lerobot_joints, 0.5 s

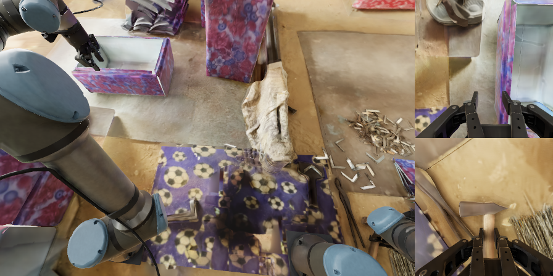R joints -135 -87 -157 -28 90 -15, 77 -610 29, -1 1 -100, -50 -86 0, 24. L joints -60 -113 -74 -81 88 -62, 652 557 310, 7 1 -100, 100 3 7, 50. Camera 77 7 802, 45 8 -89, 9 -99 -4
{"right_j1.pos": -135.1, "right_j2.pos": -86.9, "right_j3.pos": -157.0, "right_j4.pos": -28.2, "right_j5.pos": 90.4, "right_j6.pos": -14.9, "right_grip.pos": 27, "left_j1.pos": -59.8, "left_j2.pos": -113.3, "left_j3.pos": -73.6, "left_j4.pos": -80.7, "left_j5.pos": 87.6, "left_j6.pos": -61.9, "left_grip.pos": 57}

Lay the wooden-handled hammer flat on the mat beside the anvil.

{"right_j1.pos": -120.8, "right_j2.pos": -68.9, "right_j3.pos": -154.3, "right_j4.pos": -48.5, "right_j5.pos": 90.4, "right_j6.pos": -15.7, "right_grip.pos": 0, "left_j1.pos": -59.8, "left_j2.pos": -113.3, "left_j3.pos": -73.6, "left_j4.pos": -80.7, "left_j5.pos": 87.6, "left_j6.pos": -61.9, "left_grip.pos": 57}
